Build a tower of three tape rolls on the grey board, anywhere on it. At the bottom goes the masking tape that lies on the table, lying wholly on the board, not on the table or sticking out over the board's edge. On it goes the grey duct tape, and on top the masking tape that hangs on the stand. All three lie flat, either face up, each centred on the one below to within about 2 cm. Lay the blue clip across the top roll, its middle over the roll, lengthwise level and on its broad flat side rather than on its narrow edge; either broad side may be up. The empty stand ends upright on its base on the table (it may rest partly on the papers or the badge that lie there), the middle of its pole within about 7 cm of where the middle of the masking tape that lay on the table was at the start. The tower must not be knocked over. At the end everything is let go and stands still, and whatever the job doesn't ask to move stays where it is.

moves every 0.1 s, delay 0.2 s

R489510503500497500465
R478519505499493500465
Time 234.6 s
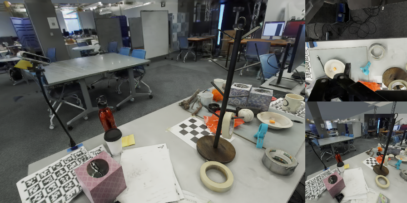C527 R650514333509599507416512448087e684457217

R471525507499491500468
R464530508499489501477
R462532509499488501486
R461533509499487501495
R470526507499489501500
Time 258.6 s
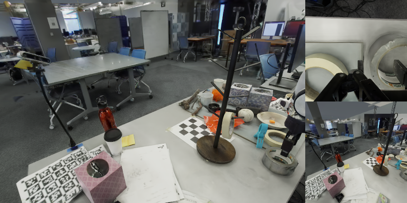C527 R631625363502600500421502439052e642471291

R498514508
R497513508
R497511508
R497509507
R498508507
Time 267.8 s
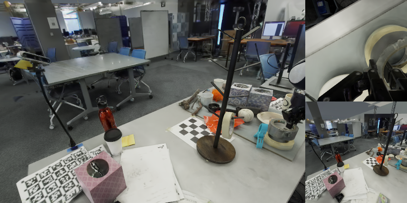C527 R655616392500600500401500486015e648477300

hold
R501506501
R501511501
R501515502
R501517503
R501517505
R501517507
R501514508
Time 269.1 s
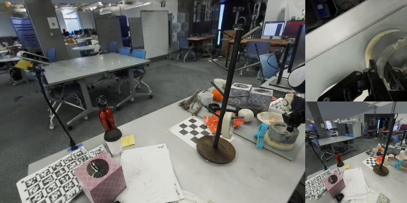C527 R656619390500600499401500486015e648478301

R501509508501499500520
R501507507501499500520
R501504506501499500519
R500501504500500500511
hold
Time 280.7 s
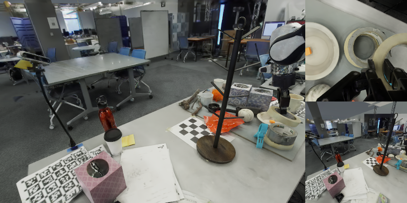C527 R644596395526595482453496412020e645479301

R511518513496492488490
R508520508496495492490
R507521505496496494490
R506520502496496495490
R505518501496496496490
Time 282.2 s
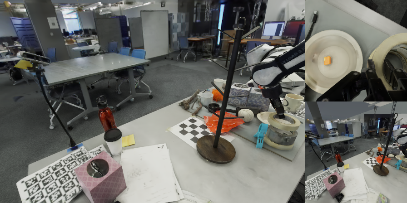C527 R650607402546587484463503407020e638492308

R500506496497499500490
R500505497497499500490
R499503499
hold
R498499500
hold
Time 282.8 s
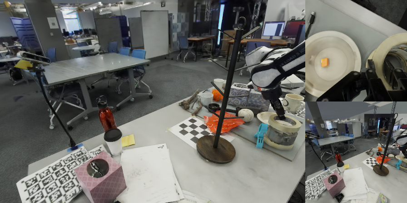C527 R650608401547586482463501407020e638493309

hold
hold
hold
hold
R501506499
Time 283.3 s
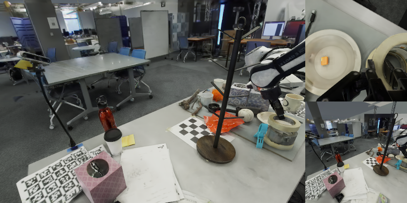C527 R650608401547586482464500407020e638494309

R502511498
R502514498
R502517499
R501516500
R500514502
R500510503
R499507504
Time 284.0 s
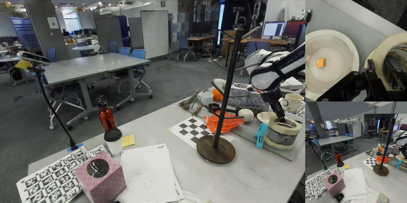C527 R651612400547586480463498407020e638495310

R499506504
R499505504
R499505504
R499505503
R500504501502500500516
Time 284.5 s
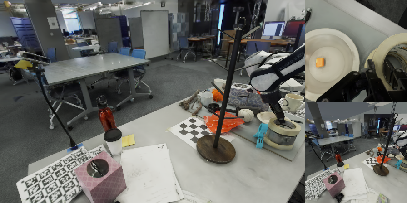C527 R650613401547586481464499407020e638495310

R500503500501500499516
R500501499501501499516
R500501498501501499509
hold
hold
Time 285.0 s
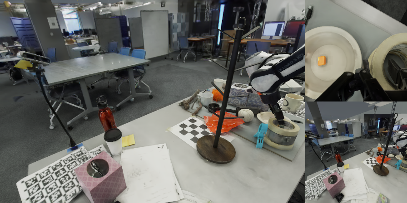C527 R650614401547587482464500407036e638496311

hold
hold
R500498499
R500498500
R501497500
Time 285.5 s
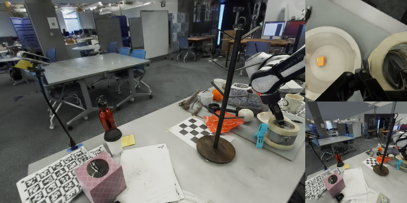C527 R650614401547587482463501407037e638496311

R499483501
R497468502
R493447504500499503518
R489430505499498506518
R488429507500496513515
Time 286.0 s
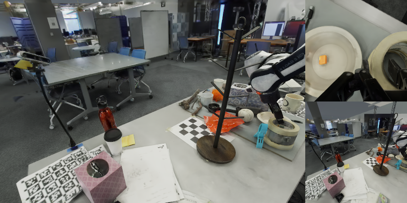C527 R649607403547587484464502407044e639492308

R486435508500494520506
R483449505499493526500
R483459501499492529500
R477470497500492530500
R471476494501491530500
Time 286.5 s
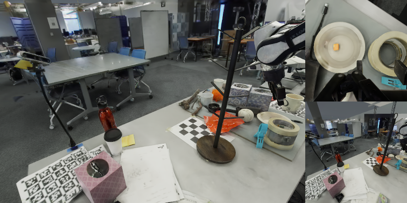C527 R643586407527596489469497405055e645482303

R462483488502491530500
R457488483502490530500
R454490479503490530500
R454491478503490530500
R455490477504490530500
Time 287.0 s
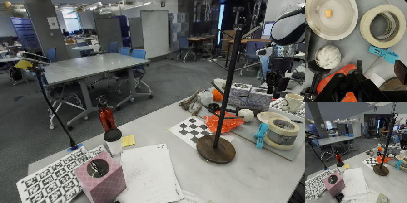C527 R629582404493599492480491402055e652474298

R456489478504491529500
R457489479505491529500
R457488480505491529500
R457488480505491529500
R457487481506491529500
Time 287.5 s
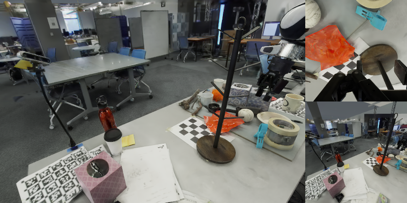C527 R613580397463593492492489401055e656470295

R457487483506492529500
R457486484506492529500
R471488490506494521500
R473488491506494520500
R474487493505494519500
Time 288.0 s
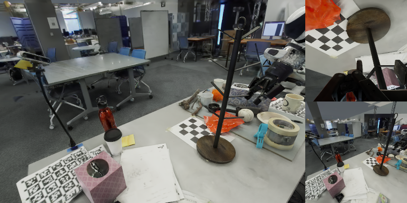C527 R598579390436577491504491400055e659469294

R473486493505495520500
R480488496504496516500
R483489498503496515500
R485489500503496514500
R485489501503496514500
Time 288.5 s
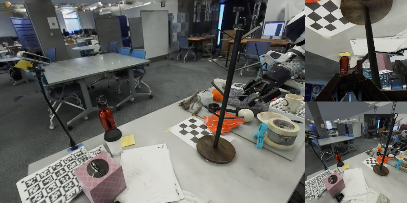C527 R590577386426566490509495401055e660469294

R486489502503496513500
R487490502503497513500
R488489503503497512500
R488489503504497512500
R489489503504497512500
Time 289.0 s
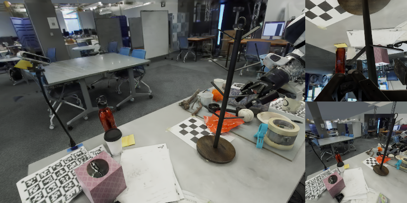C527 R585577383420559488512496401055e661470295

R492489504503498510500
R495489505503498509500
R497489506503499508500
R497488507503499507500
R498489507503499507500
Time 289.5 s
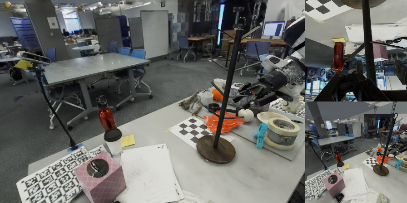C527 R583577383418556487514498401055e662471296

R498489507502499507500
R499491507502499506500
R499494507501499504500
R498497506
R497499504
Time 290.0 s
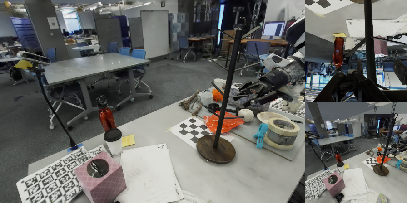C527 R583574384415551488514500401055e663471297

R497500502
hold
hold
hold
hold
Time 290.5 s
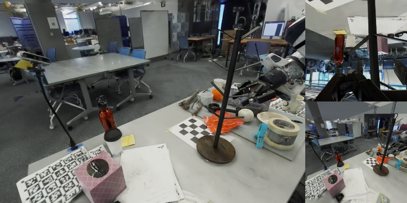C527 R582574385415550487515501401055e662472298

R488504496
R475508492
R462512491
R455517491
R461517494501502497500
R470515498501502497500
R482510502501502498500
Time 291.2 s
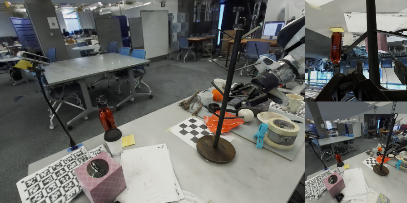C527 R571577381414550486516500401055e660473299

R489507504501502498500
R494505506501503499500
R496505505501503498500
R497504504501502498500
R497504504
